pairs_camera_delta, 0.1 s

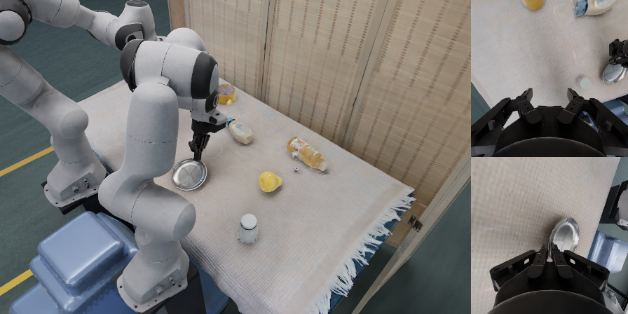R -146 -4 1364, -16 90 40, -41 31 -86, 6. L -322 -281 1394, 0 68 74, 40 67 -62, 78. Camera 1057, 0 -67 -74

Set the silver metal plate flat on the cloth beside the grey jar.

R: position x=-7 y=+2 z=+18 rotation rx=+0.6 ry=-0.7 rz=+1.6 grip=-6 | L: position x=+0 y=+0 z=+0 grip=+1
